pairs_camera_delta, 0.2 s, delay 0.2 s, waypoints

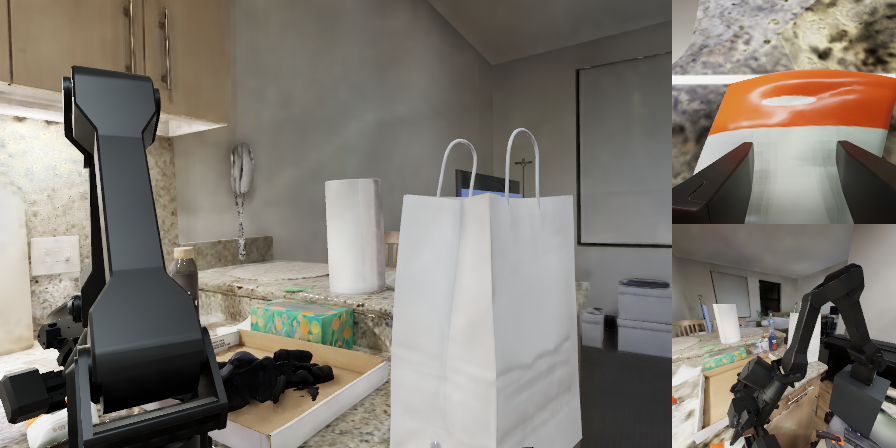R -403 270 639, -58 70 42, 57 -3 82, 36. Camera 326, -2 -100 -3

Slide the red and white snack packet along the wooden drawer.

position x=+9 y=-20 z=-10 rotation rx=-0.6 ry=-0.1 rz=-0.7 grip=+6
